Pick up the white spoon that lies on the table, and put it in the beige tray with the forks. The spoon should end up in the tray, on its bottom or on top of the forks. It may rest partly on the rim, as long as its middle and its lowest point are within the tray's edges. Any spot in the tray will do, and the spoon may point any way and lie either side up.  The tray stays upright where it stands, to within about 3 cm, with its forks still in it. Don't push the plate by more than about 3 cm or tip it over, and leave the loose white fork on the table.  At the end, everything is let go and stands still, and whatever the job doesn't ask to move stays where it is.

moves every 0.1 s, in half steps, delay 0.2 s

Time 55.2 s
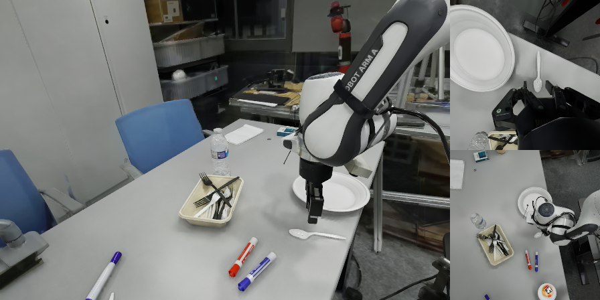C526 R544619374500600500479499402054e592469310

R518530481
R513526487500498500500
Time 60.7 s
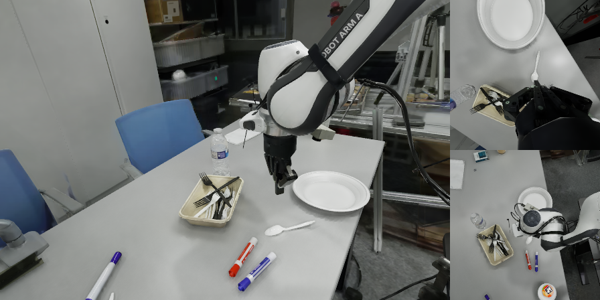C526 R524602380502600504526504403000e591469308

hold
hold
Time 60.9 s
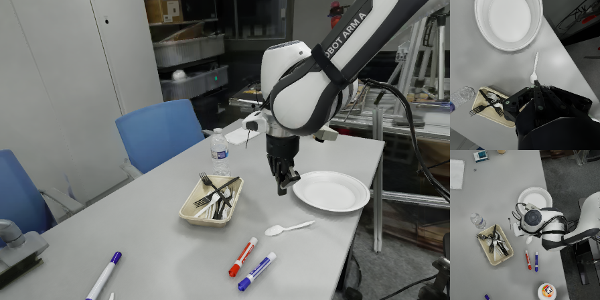C526 R526602380502600504525503403000e591468308

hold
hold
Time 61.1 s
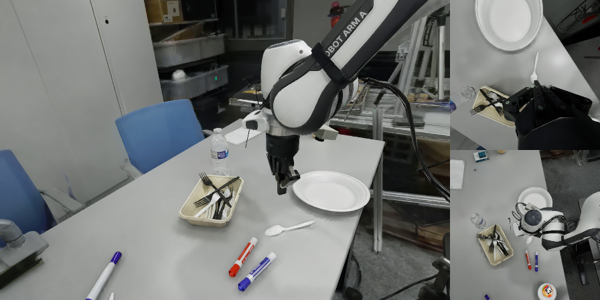C526 R526602380502600504525503403000e591468308

R516520498500504500540
R530536498499508501540
R544560498497512503540
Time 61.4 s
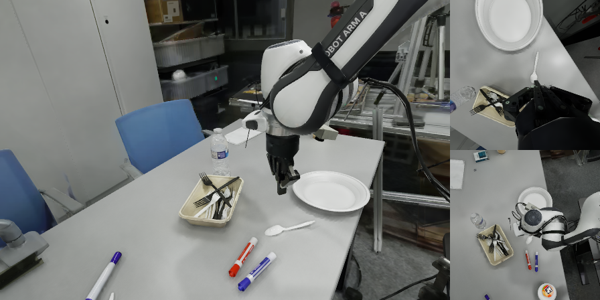C526 R526602380502600504525503403001e591468308

R552576501497516503538
R541566504497514503528
